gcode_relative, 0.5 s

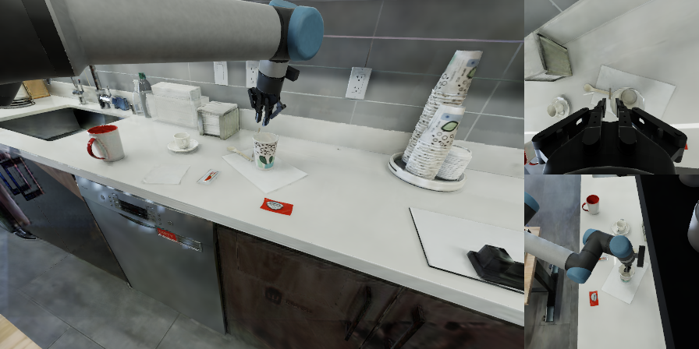R 791 -199 172, 23 24 -94, -20 -94 -29, 20. Camera 155 -443 385, 79 30 -53, 37 -93 3

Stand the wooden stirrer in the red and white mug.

G91 G1 X3.9 Y5.4 Z-18.4 A0.4 B0.1 C-1.2 S20.0
